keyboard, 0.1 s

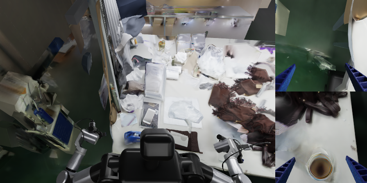R 774 1254 274, 77 64 -1, 0 -2 -100, 102. L -372 1245 413, -7 93 36, 98 0 21, 102. Camera 1356, -2 82 57, 100 3 0

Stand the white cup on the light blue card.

R> d1
